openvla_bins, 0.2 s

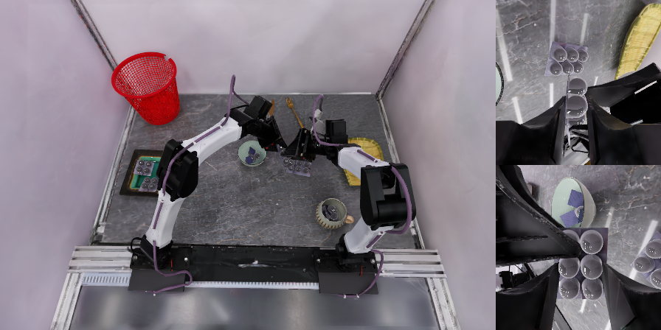R 147 -42 986, -74 -13 66, 64 18 75, 50. L 124 -67 995, 62 18 76, 74 -45 -50, 22. Camera 956, -4 -49 -87

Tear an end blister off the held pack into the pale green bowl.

127 127 127 130 127 127 129 126 120 131 128 127 128 50
